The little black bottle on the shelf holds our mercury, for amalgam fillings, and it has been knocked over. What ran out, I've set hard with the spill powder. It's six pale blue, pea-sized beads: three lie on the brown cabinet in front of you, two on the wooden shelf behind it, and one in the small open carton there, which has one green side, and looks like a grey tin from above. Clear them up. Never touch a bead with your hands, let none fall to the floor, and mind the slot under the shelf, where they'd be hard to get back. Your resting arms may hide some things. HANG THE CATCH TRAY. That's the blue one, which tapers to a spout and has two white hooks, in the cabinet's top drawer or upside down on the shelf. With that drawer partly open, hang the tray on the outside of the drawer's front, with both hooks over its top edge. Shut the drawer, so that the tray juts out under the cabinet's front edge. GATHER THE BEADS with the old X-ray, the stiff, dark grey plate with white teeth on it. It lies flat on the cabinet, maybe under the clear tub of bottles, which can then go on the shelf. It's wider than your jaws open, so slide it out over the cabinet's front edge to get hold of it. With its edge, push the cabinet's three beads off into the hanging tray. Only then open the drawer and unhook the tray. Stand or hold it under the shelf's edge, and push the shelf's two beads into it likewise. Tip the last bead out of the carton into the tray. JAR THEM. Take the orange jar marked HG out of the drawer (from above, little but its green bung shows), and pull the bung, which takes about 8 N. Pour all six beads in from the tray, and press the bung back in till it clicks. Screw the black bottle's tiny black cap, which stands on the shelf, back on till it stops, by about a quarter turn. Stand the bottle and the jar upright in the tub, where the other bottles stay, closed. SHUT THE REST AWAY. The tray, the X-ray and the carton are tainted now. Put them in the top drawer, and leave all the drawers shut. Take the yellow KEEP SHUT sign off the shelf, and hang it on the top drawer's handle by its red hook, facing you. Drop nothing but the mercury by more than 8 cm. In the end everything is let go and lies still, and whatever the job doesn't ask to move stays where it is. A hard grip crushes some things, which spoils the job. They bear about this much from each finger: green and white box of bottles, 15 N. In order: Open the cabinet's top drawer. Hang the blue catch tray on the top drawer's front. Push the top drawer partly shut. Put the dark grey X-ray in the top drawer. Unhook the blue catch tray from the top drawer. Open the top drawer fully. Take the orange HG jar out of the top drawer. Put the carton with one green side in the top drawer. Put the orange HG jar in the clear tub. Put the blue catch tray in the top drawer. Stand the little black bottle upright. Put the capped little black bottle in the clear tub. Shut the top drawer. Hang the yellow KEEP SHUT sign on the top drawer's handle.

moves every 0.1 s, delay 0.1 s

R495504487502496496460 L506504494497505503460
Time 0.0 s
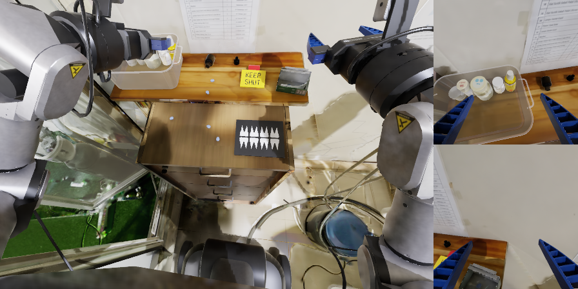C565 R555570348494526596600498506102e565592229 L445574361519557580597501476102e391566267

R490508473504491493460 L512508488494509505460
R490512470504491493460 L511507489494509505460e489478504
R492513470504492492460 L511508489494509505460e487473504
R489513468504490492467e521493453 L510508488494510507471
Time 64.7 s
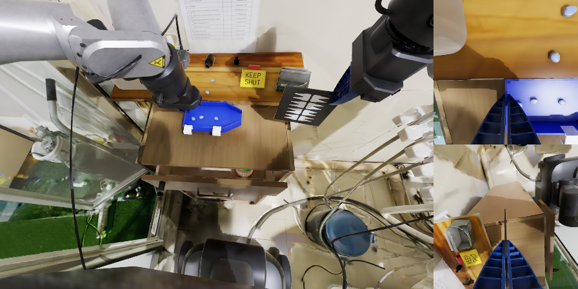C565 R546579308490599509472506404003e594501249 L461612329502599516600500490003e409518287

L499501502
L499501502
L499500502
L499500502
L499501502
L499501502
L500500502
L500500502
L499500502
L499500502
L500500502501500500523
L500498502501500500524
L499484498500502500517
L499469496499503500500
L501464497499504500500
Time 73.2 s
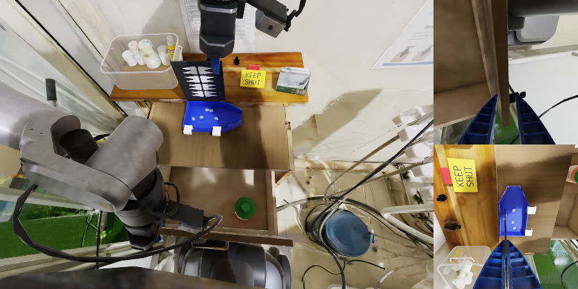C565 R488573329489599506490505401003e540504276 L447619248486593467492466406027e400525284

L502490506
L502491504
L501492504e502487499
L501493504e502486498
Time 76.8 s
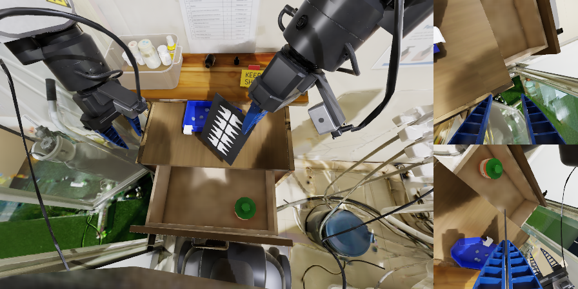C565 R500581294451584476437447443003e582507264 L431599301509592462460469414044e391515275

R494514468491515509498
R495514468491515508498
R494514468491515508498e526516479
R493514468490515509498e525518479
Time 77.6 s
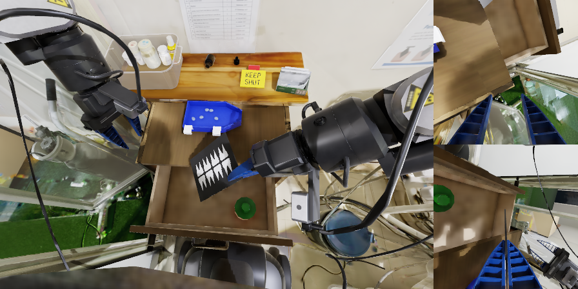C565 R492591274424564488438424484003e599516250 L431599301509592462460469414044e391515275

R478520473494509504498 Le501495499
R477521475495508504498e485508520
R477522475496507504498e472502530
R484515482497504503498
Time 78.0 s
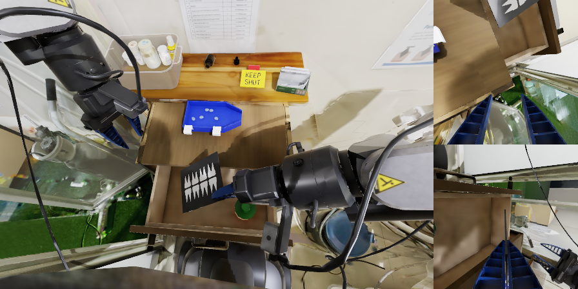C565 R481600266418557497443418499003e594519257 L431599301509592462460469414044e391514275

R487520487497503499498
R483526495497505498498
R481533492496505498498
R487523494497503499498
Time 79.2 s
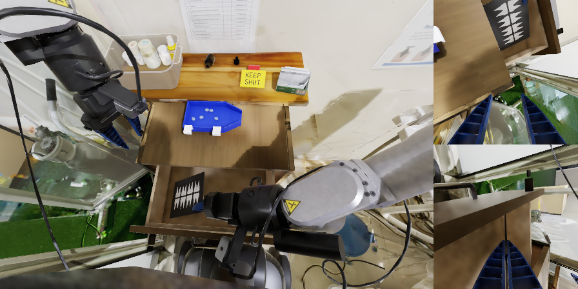C565 R467624263421561505440421514003e576540271 L431599301509592462460469414044e391513275

R499509501
R499508500498501500498e506514494
R499507500e507515493
R499506502498503500498
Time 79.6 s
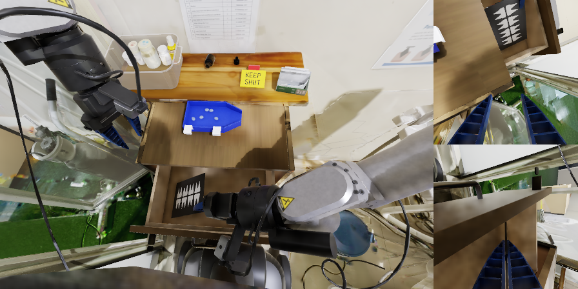C565 R467628263421561504440422515003e576543271 L431599301509592462460469414044e391513275

R499505501
R499502499
Re504504497
Re504504497
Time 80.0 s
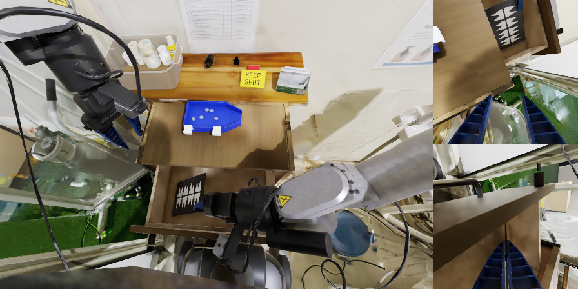C565 R467629264422562505440422517003e576546270 L431599301509592462460469414044e391513275

hold
hold
hold
hold
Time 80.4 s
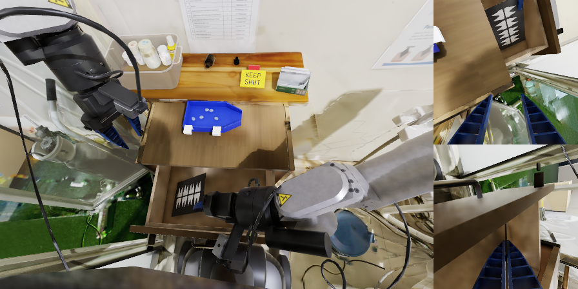C565 R467629264421562505440422517003e577546269 L431599301509592462460469414044e391513275

hold
hold
hold
R500500500500500500540
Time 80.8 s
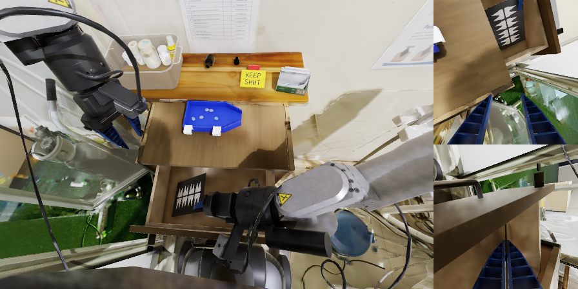C565 R467629264422562505440422517003e577546269 L431599301509592462460469414044e391513275

R501499500500500500540
R501499500500500500540
R501499500500500500528
R506494499500499500515e511499493
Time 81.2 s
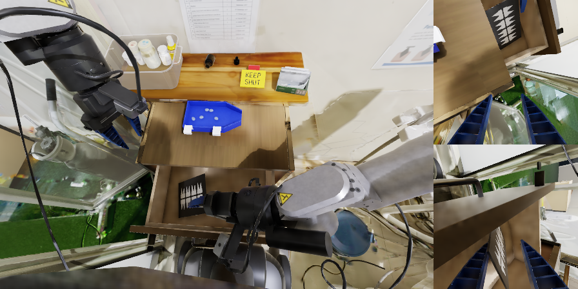C565 R467629264422562506440422518050e578546269 L431599301509592462460469414044e391513275

R513490499500499500505e518494491
R517484500
R519482500
R522477502501497499500
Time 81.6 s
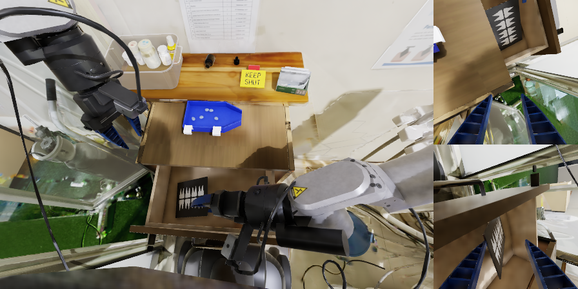C565 R472625263421562505440422517060e584542266 L431599301509592462460469414044e391513275

R523474504501494499500
R523472508502494498500
R516481507502496498500
R516480506502496499500
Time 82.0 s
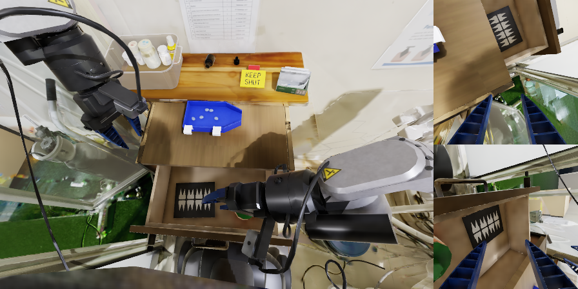C565 R481615265422563500438423513060e589527263 L431599301509592462460469414044e391513275

R521476505502495499500e512468484
R524473510503495500500
R515484506501497497500
R509493505501499496500
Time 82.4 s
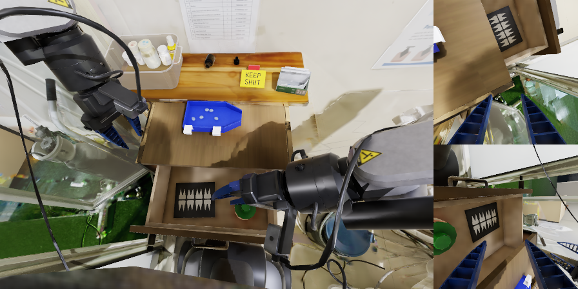C565 R487607266422562496438422507060e593517258 L431599301509592462460469414044e391513275

R514488509503499495500 L512502493501499497500
R522481515504500494500 L524504486501498495500
R525478519505501493500 L529505482501499494500
R516485513503500495500 L519504488500500496500
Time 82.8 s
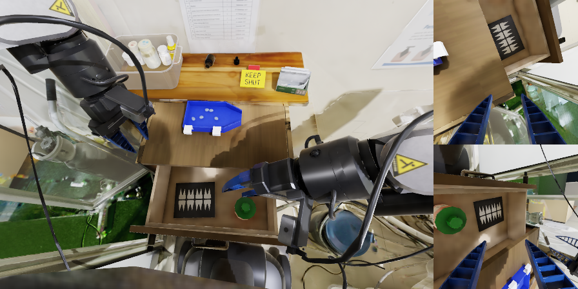C565 R495601270428569497431428505060e596509251 L438600297514592464460472413044e390513274

R515488515504502494500 L519504487500499496500
R520489522505505491500 L527505484501498494500
R522487525506506490500 L530505480500499494500
R521488524506506490500 L530505480500499494500
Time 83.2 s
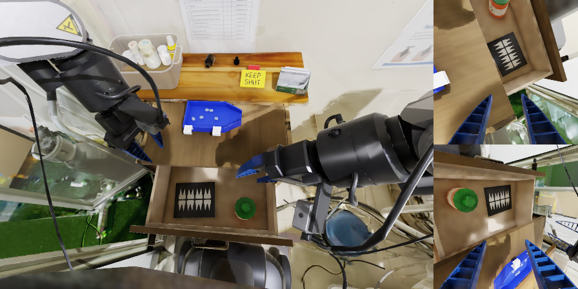C565 R503597277436577504423436505060e597503245 L448602292522591465460475412044e389514273

R520489523506506490500 L531506480501499493500e496508499
R519490523506505490500 L530506480501499493500e496509500
R518491523506505490500 L530506481501498494500
R517492525507506490500e501501499 L531506481500498494500
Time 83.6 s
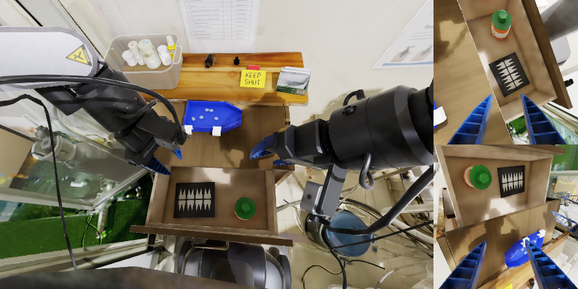C565 R512593286449585515415448508060e597499242 L460604284531589467460480410044e388516273

R516493525507506491500e501504502 L530506480500499494500
R512495523507506492500 L530506480501499494500
R512497523507506491500 L530506479501499494500
R510497522508505491500 L529507479500500494500
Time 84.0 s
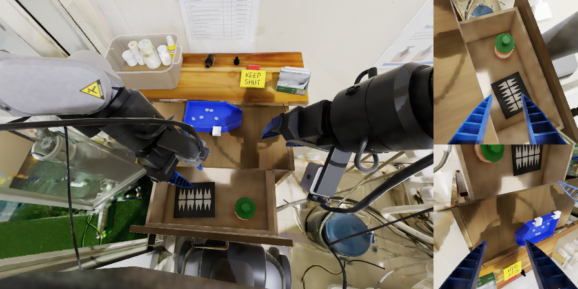C565 R519591295461589526410458511060e597499242 L472606278539587469461485409044e390517275

R511498523508505491500e496508512 L529507480500500494500e506513508
R510499522508505491500e497513515 L530507480500499493500e507514509
R507499521507506493500 L531506479500499493500
R508500521507506492500 L527514482501498493500
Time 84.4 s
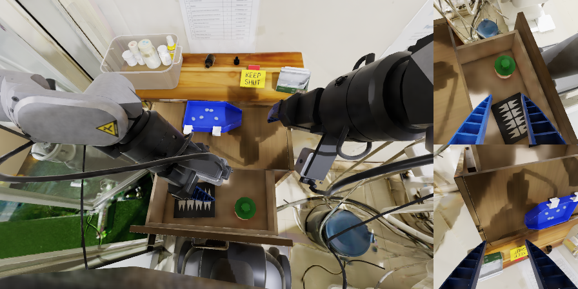C565 R524590306478589540406470515060e594500248 L486609270549582471462490408044e393522279

R510499523508506491500 L525521485501499492500
R509499522508505491500e491511518 L522524485500499492500
R509500522507505491500e491515519 L518528490500498492500e504535505
R508502522507505492500 L513533495500498493500e499542500
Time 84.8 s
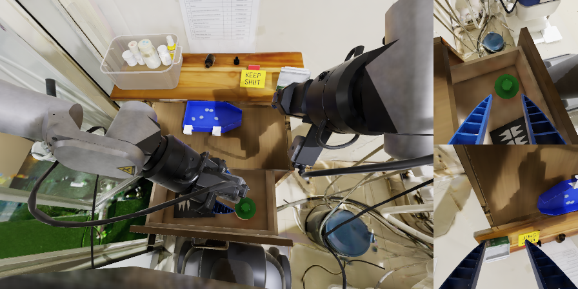C565 R529589315494586551404481520060e589502255 L497617264559576474463497407044e398529283

R509502523508505492500 L512533497500497493500
R510505526509505491500 L514526496500498495500
R511508529509505491500 L512521494
R510509525508504492500 L512516495
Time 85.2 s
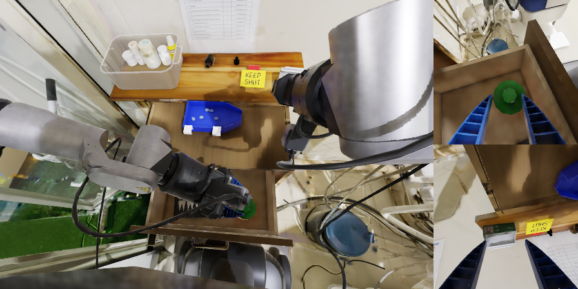C565 R533590326508578562404490525060e583505262 L502629263566572476465500406044e399543283

R509509520506503494500 L507508498e500517497
R506508516505502495500 L502502499e496510495
R506507514504501496500
R504506511503501497500e496511506
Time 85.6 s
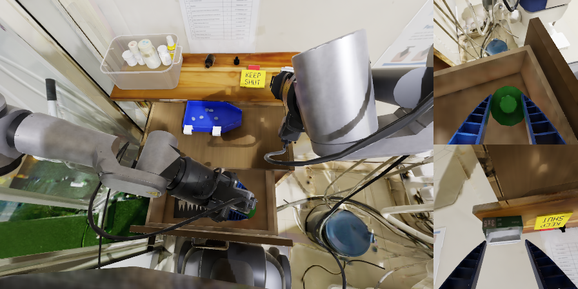C565 R536592334517571568404496528060e578509268 L505632262566571476465500406044e400548283

R504505509502501497500
R502504507502501498500
R503503507502501498500
R503503506502501498500
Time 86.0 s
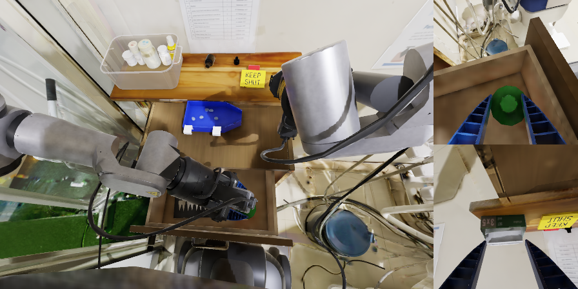C565 R537594338520568570404499529060e576512270 L504632262566571476466500406044e400548282

R503503507502501498500
R503503506
R502502503
hold
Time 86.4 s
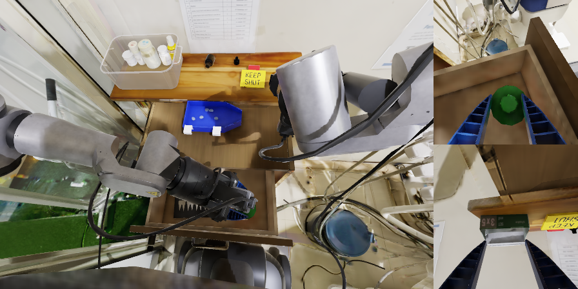C565 R539595340522566571405500530060e575514271 L504632262566571476466500406044e400548282

hold
hold
hold
R501502501501500500540 L500500500500500499460
R501503502501500500540 L500500500500500499460
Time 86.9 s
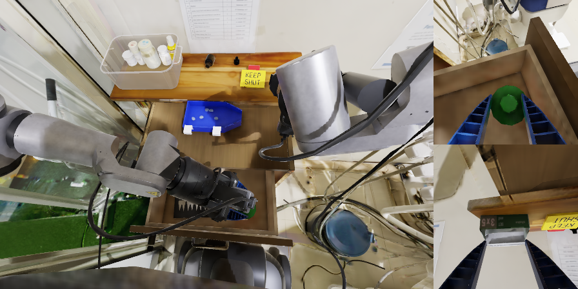C565 R539595340522566572405500530067e575514271 L504631262566571476466500406037e400548282

R501505501500500500527 L499500500500499500470
R501504502500500500507 L499501500500500500477
R501504502 L500501499500500500477
R501504502 L500501501500500500477
